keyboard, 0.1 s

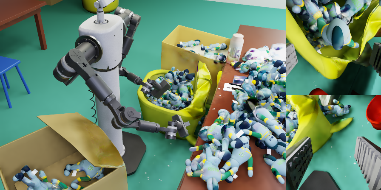R 279 1295 1504, 37 67 65, 37 53 -76, 46. L 180 1275 1883, 45 72 53, 71 -65 29, 80. Camera 1767, 0 56 83, 100 0 0

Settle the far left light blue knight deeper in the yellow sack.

R> x2 L> d1 f2 w2
